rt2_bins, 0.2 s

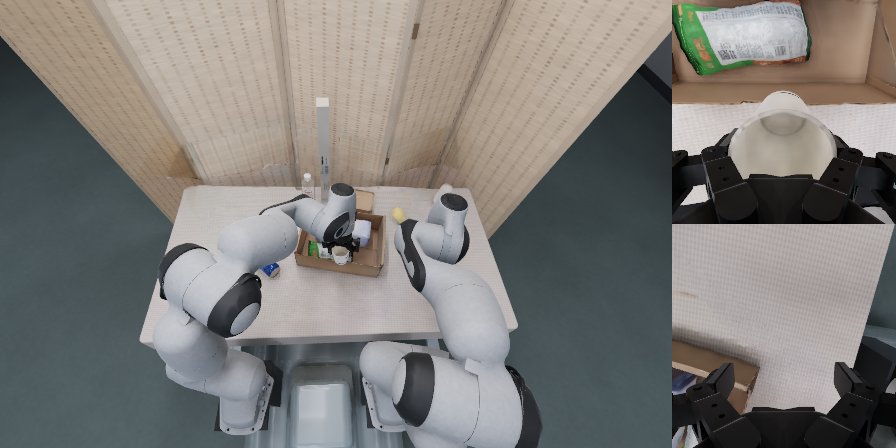R 351 -363 262, 0 0 -100, -98 -20 0, 85. L 411 -83 194, -13 0 -99, -17 -98 2, 65. Camera -103 -47 1197, 54 -2 -84, -1 -100 1

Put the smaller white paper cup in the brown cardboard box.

0 128 128 128 128 128 128 0 138 107 127 128 127 129 60
